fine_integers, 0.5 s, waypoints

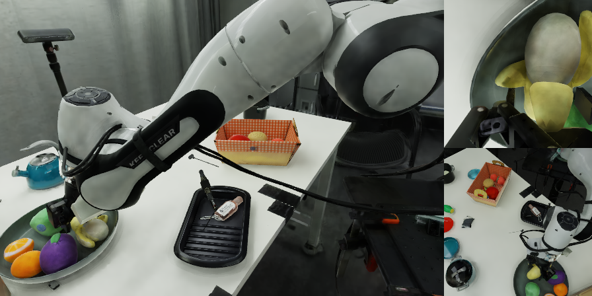R 860 -1 32, 37 -8 -93, 49 86 12, 69. Camera 461 407 472, 13 -87 -48, -99 -13 -3
86047,-147,3182,7391,26546,251,6949

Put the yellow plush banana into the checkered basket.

86058,-256,3680,7766,26592,518,2660
